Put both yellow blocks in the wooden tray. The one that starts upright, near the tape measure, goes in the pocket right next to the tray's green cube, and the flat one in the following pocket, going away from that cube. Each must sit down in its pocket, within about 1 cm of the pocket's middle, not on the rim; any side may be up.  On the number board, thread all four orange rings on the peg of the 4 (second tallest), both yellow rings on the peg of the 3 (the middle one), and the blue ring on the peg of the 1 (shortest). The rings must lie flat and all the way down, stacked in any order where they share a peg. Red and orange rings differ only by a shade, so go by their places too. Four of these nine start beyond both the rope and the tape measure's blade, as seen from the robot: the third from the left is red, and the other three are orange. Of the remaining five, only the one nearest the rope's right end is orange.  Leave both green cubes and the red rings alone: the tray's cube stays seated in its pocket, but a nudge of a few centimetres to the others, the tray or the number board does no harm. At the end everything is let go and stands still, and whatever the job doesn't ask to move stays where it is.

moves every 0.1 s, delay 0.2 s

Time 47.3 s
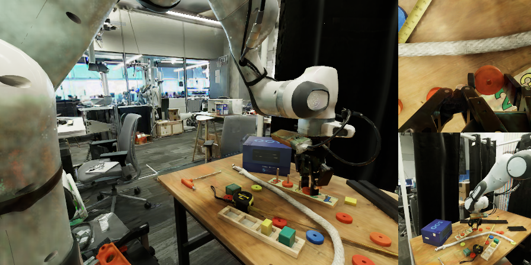C512 R581572385499600500495500600036e492445339

R497489542499527499490
R500497543499527500490
R504502531499520500490
R506508529500519500490
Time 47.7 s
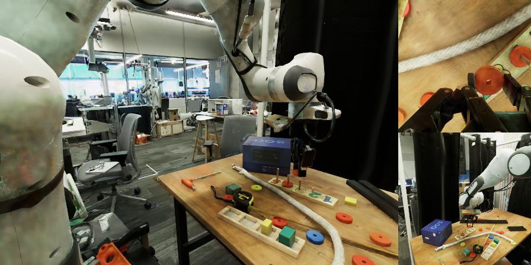C512 R578565397499600500520500598036e488444341

R507510527500518499490
R507510526500517499490
R506509524500514500490
R506511519500511500490
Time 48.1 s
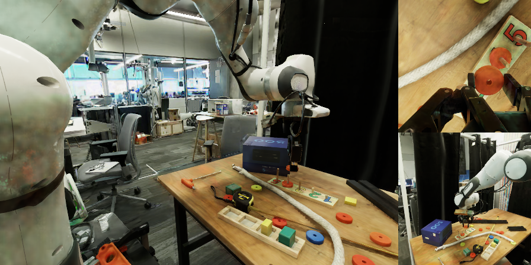C512 R577566404500600500535500594036e488447345

R506513514500509500490
R507514510500508500490
R506515508500507500490
R506514508500507500490
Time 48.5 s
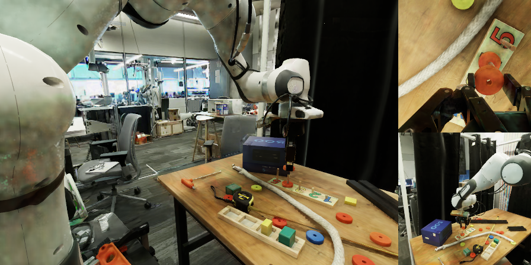C512 R577568408499600499542501591036e488450348

R505513508501506499490
R505512509501506499490
R505510508501505499490
R507507507501504499490
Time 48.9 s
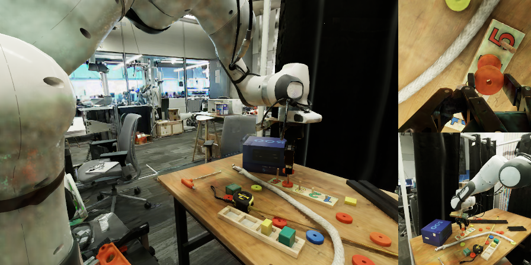C512 R577571409499600499546502589036e489452349

R507506507501503499490
R507505506501503499490
R506505506501503499490
R506504505501503499490
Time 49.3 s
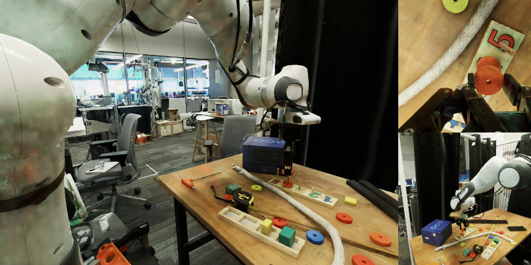C512 R577572409499600499546502589036e489453350

R505504504
R504503503
R503502502
R502501502
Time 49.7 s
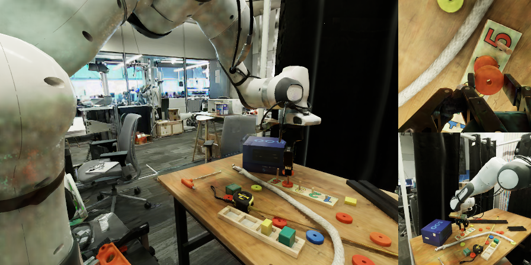C512 R578573410499600499548501587036e490454350

hold
hold
hold
hold
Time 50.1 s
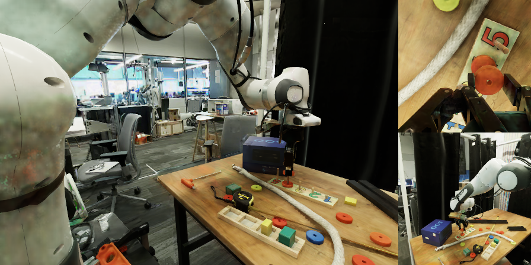C512 R579573411499600500549501587036e490455351

hold
hold
R499501500
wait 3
R499502500
R499502500
R499502500
hold
hold
R499501500
hold
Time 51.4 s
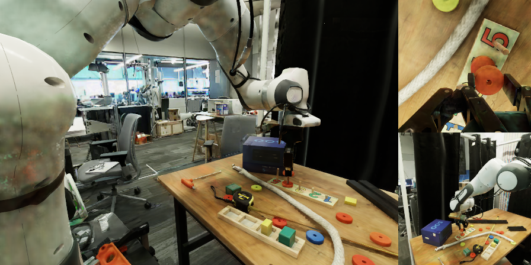C512 R579574411500600500549501587036e490455351

hold
hold
R499501499
hold
R499501499
R499501500
R500501500
R500502500
R500502500
R500503500
R500502500
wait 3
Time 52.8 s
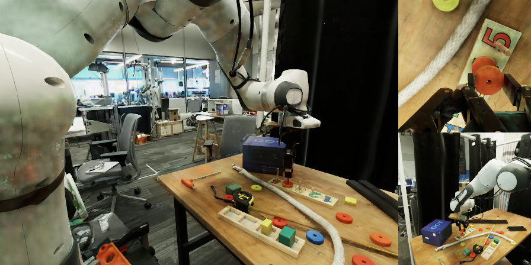C512 R579575410500600500549501587036e490456351

hold
R501505502
R502509502
R503511502
R503512501
R503511501
R502510501
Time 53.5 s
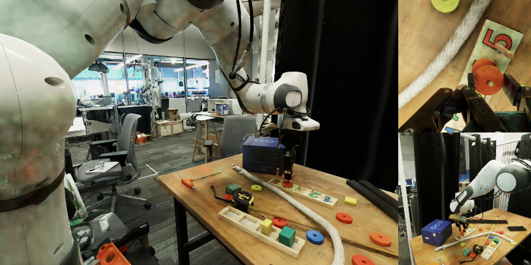C512 R578578411500600499549501587036e490457352

R502509501
R502507501
R502506500
R502503500501500500517
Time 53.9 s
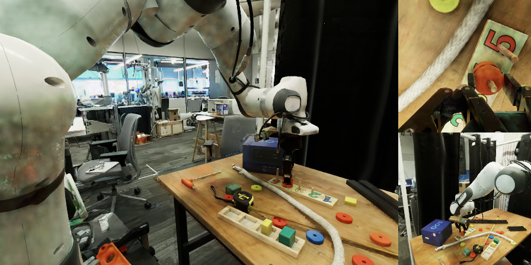C512 R578581411500600499549501587036e491458353

R502502500501499500517
R502500500500499500517
R501500500500499501510
hold
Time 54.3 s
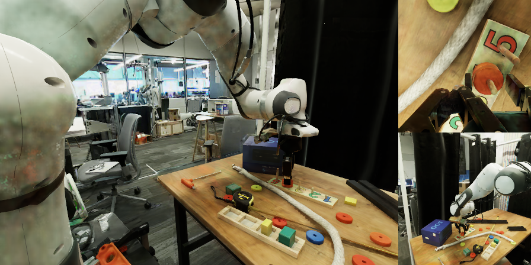C512 R578582411500600500549500587050e491458353

hold
hold
hold
hold
hold
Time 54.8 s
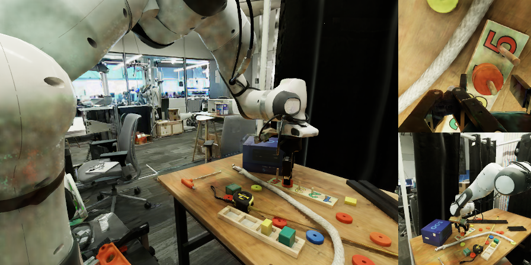C512 R578582411500600500549500587052e491458353

hold
hold
hold
hold
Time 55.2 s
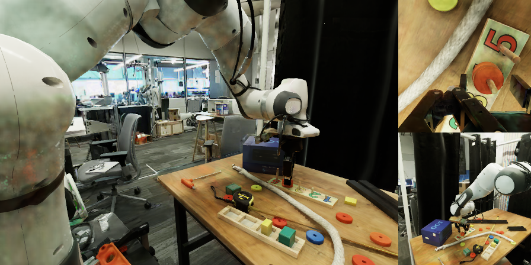C512 R578581411499600500549500587052e491459353

hold
hold
hold
hold
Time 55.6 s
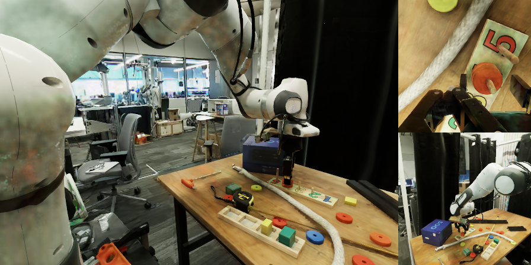C512 R578581411499600500548501587052e491459352

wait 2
R500487499
R500475499
R498466491500496499500
R495459482500492499500
R489465467500486500500
R483474454500483500500
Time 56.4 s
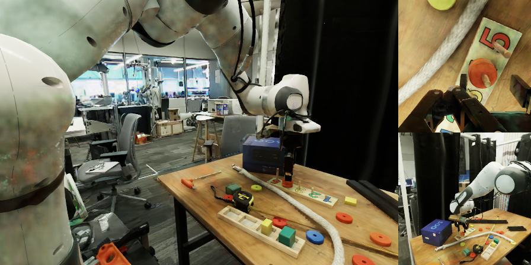C512 R580576411500600500546500589052e491456351

R480483450499483501500
R477489448500482500500
R477493448501481499500
R477494453501482499500
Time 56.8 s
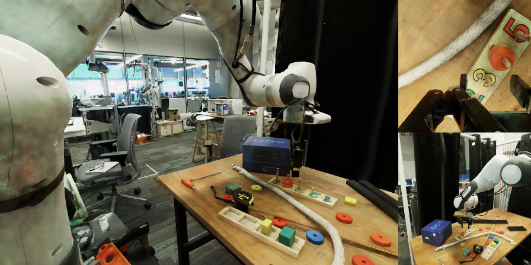C512 R579570400499600499530502595052e489449345

R476495452501481499500
R475494452502480499500
R476494456502482498500
R476493454502481498500
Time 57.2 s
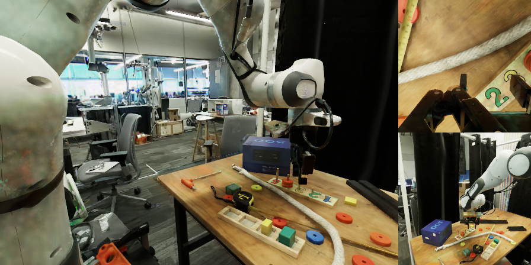C512 R576570386498600498511502599052e487442339

R476493452502480498500
R477493456502482498500
R477494454502481498500
R477494453502480498500
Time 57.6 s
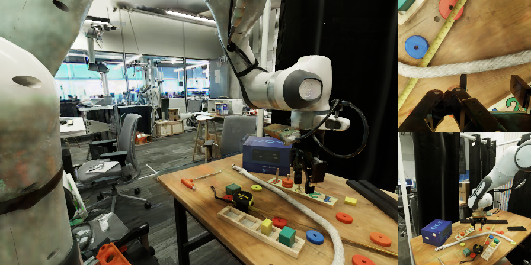C512 R573570373498600498492501600052e486437332

R478495456502482498500
R478499456502482498500
R479502459501482498500
R480504463501483498500
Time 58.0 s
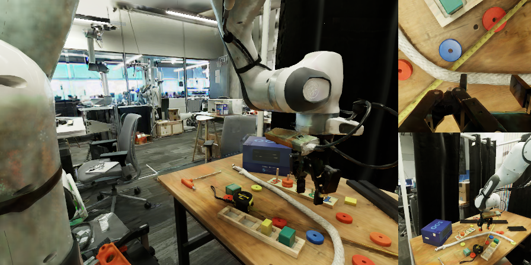C512 R569570361498600499473501596052e484433326

R483503472501487498500
R485505480502489498495
R487507486502491497495
R489509489502492497500
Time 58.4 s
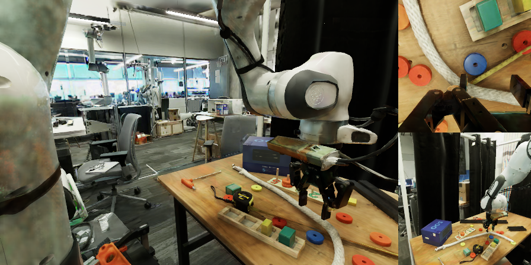C512 R567573351497600498459500591051e484432323

R490509491501493497500
R491508493501494498500
R493508494501495498500
R495509493501496498500
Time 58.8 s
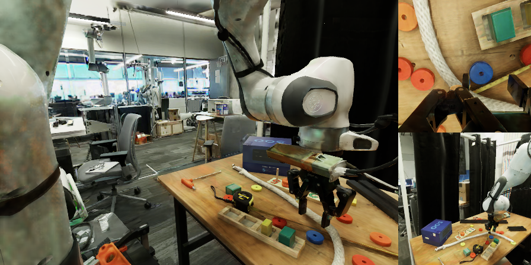C512 R565576349498600499452500588047e484432322

R495510493501496498500
R495510493501497498500
R496508495502498498500
R496505497502499498500
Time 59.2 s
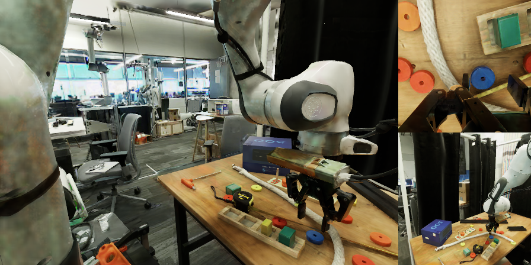C512 R564578348498600498448500585047e485432322

R496503498502500498500
R496501498502501497500
R496501499502501497500
R495501499
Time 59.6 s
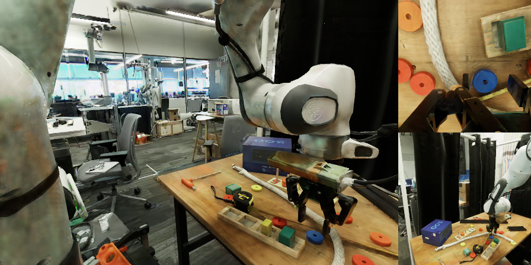C512 R565579347498600498447500585047e486433322

R495501499
R496499499
R497497499
R498496500
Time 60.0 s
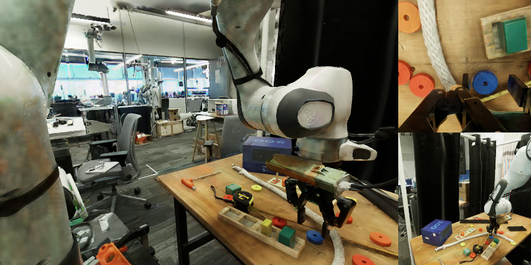C512 R564580347500600500447500585047e485432322

R499496500
R499497500
R500498500
hold
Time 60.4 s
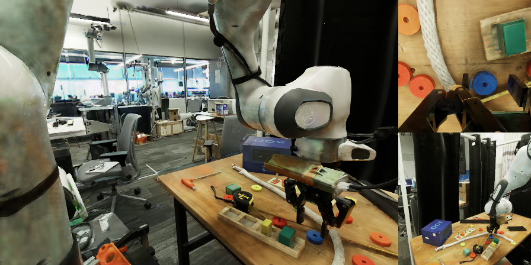C512 R564579347500600500447500585047e485432321

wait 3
R501503500
R502506501
R502508501
R502510501
R502512501
R503514500
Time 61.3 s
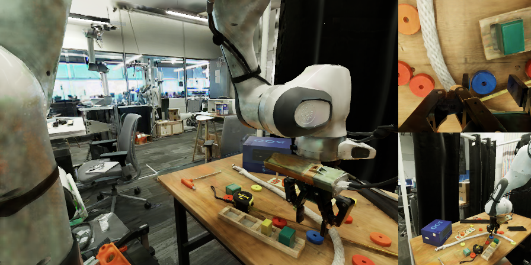C512 R563579347500600500447500585047e485432321

R504514500
R505515501
R505514501
R505514501
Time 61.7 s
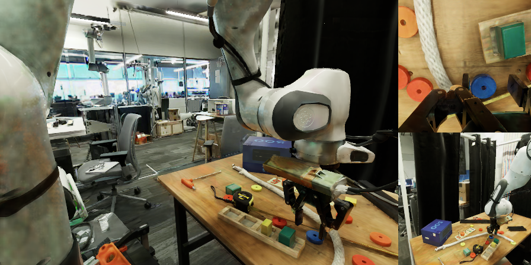C512 R563581347500600500447499585047e486433322

R505514501
R505514501
R506514502
R507514503
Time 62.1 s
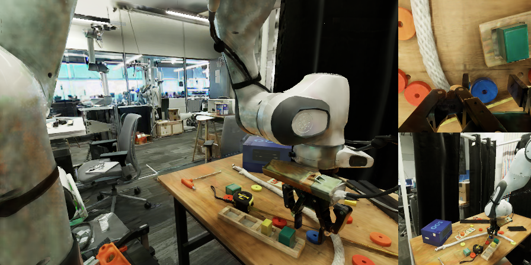C512 R562583347499600500447499585047e487434322

R509512504
R511511505
R513509505
R515508506
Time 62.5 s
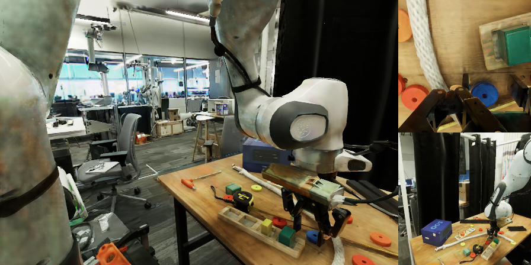C512 R562585347499600500447500585047e488434323

R515507506
R515507506
R513508505
R511508505
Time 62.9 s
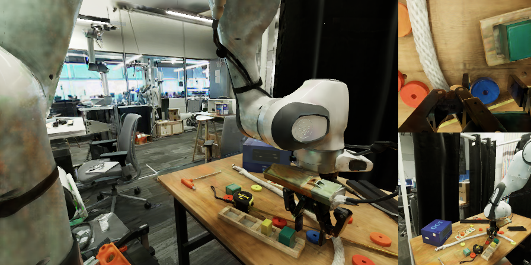C512 R564585348500600500447500585047e489435324

R509508504
R508507503
R508507503
R508507503
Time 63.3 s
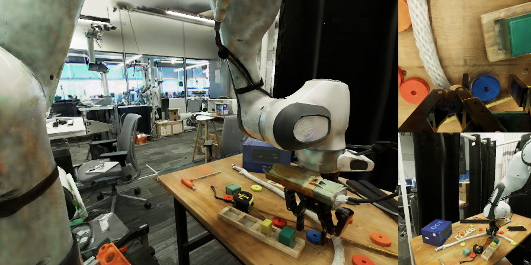C512 R565585348500600500447500585047e489436324

R507506503
R504505502
R502503501
hold
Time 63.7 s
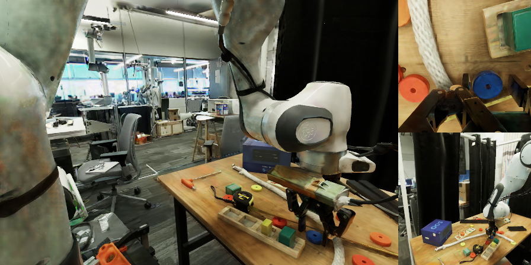C512 R566587349501600500447500585047e491437325

hold
R499498500
R498497500
R498498500
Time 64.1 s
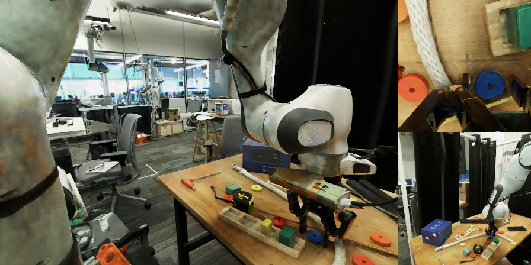C512 R567588349500600500447500585047e491438325

R498498500
R498498500
R498498500
R499498500
R499498500500500500460
R499498500500500500460
R499498500500500500460
R499498500500500500465
R499499499500500500465
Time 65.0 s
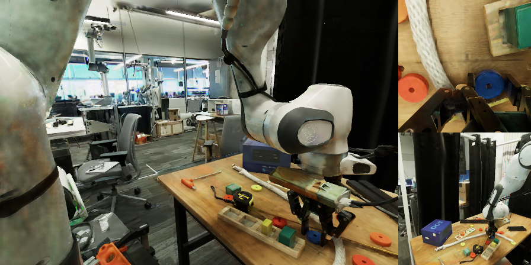C512 R567587349500600500447500585036e491438325

R499499499500500500465
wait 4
R498499497
R497497495
R497485495
R498474496
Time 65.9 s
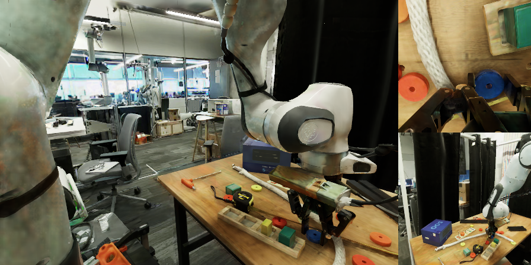C512 R567587349500600500447500585036e491437324

R503466504499504500490
R508462510499509500490
R517470521498515500490
R525479530498519499490
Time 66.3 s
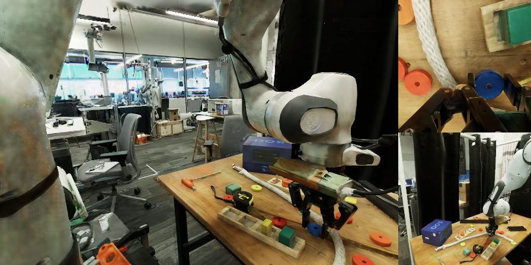C512 R567579349499600501451498587036e488434323

R525491528497517499490
R529500530497518499490
R533506532496519500490
R533509528496517500490
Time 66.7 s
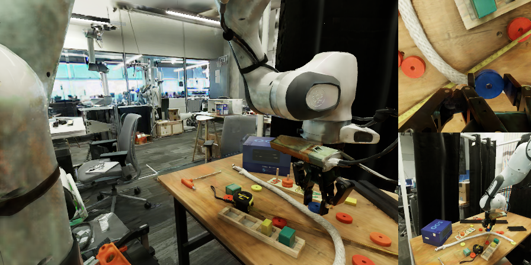C512 R571571358499600503467497594036e486433324

R536511532497518500490
R538512535497520499490
R534511531497518499490
R535512535497519499490
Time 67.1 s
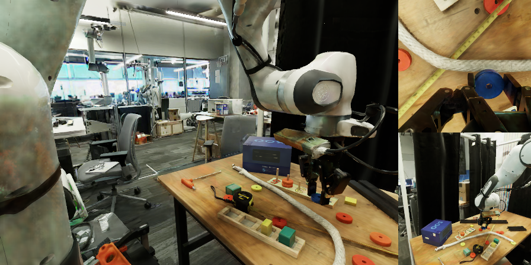C512 R578571366499600502485498599036e489437329

R536512538498520500490
R533511533498517500490
R533513533498517499490
R531514530497516499490
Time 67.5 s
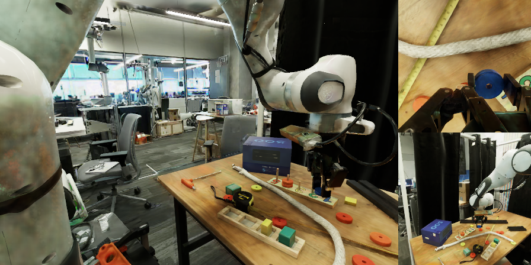C512 R585571375499600502504498600036e492443334

R529515529497515499490
R526515527497513499490
R520514520498509499490
R516517515498507499490
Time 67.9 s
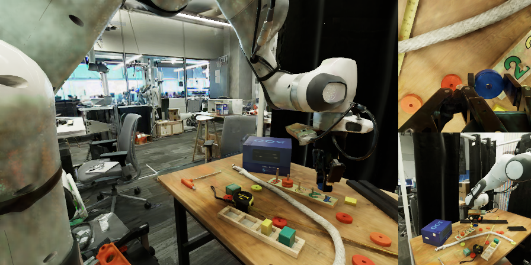C512 R591572382499600502519499598036e496449338

R513518511498505499490
R511519510498504499490
R510519510498504499490
R510519510498504499490
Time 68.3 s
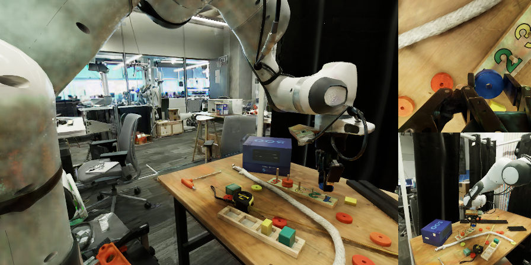C512 R594574384499600502525498597036e498453341

R510518510498504499490
R510518510498503499490
R508516509498502499490
R507513507498502499490
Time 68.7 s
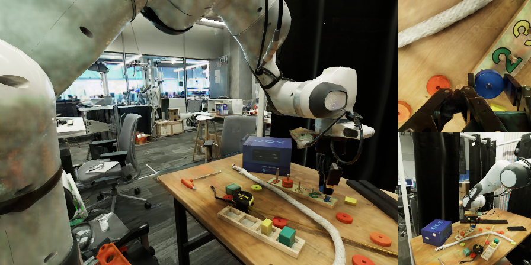C512 R595577385499600502528498596036e499455342

R506511506
R506509506
R506509506
R505509506
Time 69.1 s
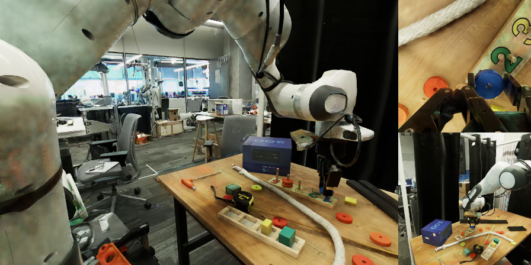C512 R595578386499600502529499596036e499457342

R504509505
R503507504
R502504502
hold
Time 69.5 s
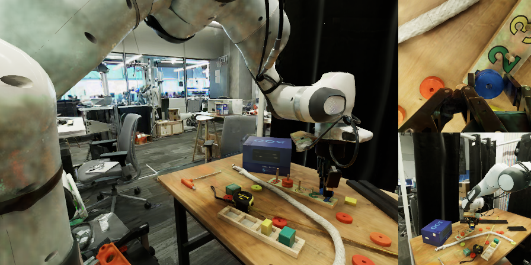C512 R596580387500600500530500596036e500458344

R501498499
R500497498
R499497499
R498498499
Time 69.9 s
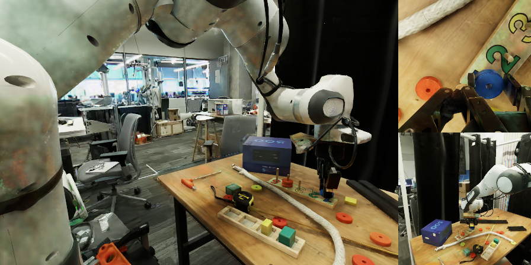C512 R597581387500600500530500595036e500460345

R498499500
R498499500
R498499500
R498499500
R498499500
R498499500
R498500500
R498500500
R498500500
R498501500
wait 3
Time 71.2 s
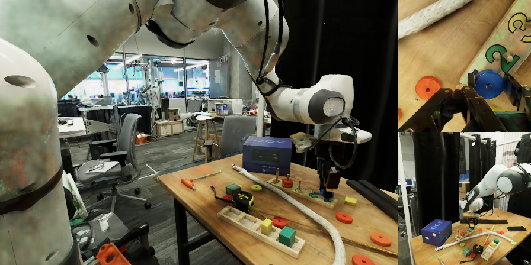C512 R597581388500600500530500596036e500460345

hold
R500501499
hold
hold
hold
